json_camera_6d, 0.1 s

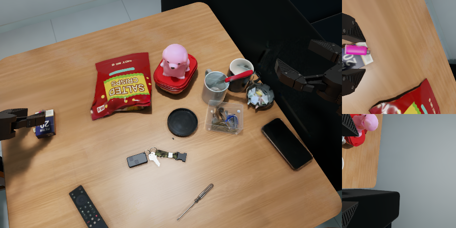R 295 -160 646, -51 -62 60, 85 -47 23, 108. L -411 2 769, 11 -17 98, 98 18 -8, 51. Camera 777, 0 -43 -90
{"right": {"position": [0.295, -0.160, 0.646], "rotation": [-0.139, -0.626, -0.768, 0.850, -0.473, 0.231], "gripper": 0.108}, "left": {"position": [-0.411, 0.002, 0.769], "rotation": [0.160, -0.969, -0.188, 0.981, 0.178, -0.079], "gripper": 0.051}}

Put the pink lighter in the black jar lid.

{"right": {"position": [0.295, -0.160, 0.646], "rotation": [-0.139, -0.626, -0.768, 0.850, -0.473, 0.231], "gripper": 0.108}, "left": {"position": [-0.419, 0.006, 0.771], "rotation": [0.159, -0.970, -0.181, 0.981, 0.177, -0.082], "gripper": 0.050}}
